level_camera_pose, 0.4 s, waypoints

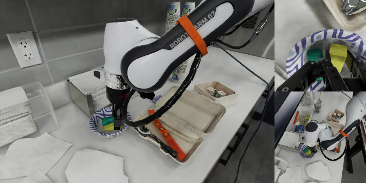R -70 399 405, -9 100 -1, 14 0 -99, 32. Camera 431, 0 54 84, 100 -1 0
R483600351491600499514500401032

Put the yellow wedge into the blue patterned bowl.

R482599351490600499515500401000
